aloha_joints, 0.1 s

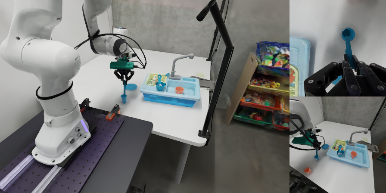R joints -3 23 -1 -141 0 164 -18, 476 -28 130, 0 0 -100, -25 97 0, 16. Camera -317 -442 663, 76 26 -59, 33 -94 0
[-0.053, 0.399, -0.009, -2.457, -0.002, 2.855, -0.309, 0.18]

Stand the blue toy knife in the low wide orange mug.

[-0.052, 0.198, -0.073, -2.430, 0.004, 2.591, -0.148, 0.00]
